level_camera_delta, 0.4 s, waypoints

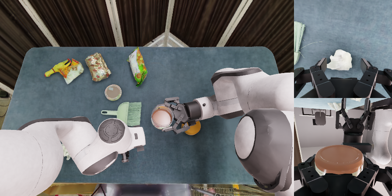R 52 667 187, -96 -10 -26, 26 0 -96, 81. L -95 799 97, 0 100 -1, 19 -1 -98, 68. Camera 826, 0 93 38, 100 0 0

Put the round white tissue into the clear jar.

R500500500500500500460 L500502500500500500499
